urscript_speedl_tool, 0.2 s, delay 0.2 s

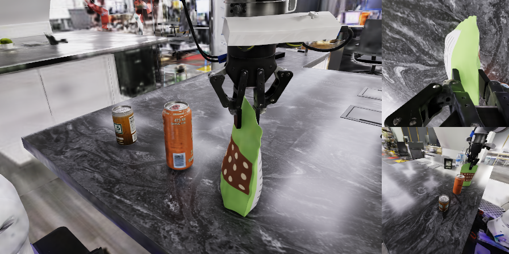R 92 199 421, 0 100 0, -100 0 -7, 27. Camera 372, -2 45 89, 100 3 0

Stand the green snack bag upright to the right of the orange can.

speedl(in_tool([-0.005, -0.006, -0.001, 0.00, 0.00, 0.04]), a=5)
rq_move(90)
